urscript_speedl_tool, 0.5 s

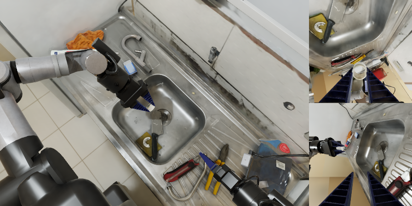R 174 761 94, -55 35 76, 48 88 -6, 31. L -16 767 279, 64 71 -27, 70 -41 59, 29. Camera 925, 0 93 36, 100 0 0

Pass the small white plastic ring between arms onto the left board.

speedl(in_tool([-0.056, 0.019, -0.044, -0.56, -0.07, -0.05]), a=5) # right
rq_move(180) # right
speedl(in_tool([0.123, -0.034, -0.065, 0.29, 0.48, 0.35]), a=5) # left
rq_move(196) # left
